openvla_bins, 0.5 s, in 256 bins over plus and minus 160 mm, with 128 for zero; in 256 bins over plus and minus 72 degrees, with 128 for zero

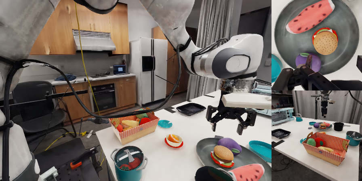R 356 163 437, 5 96 28, -95 -4 31, 81. Camera 440, -3 -96 -26

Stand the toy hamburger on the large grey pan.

115 104 117 128 128 128 234
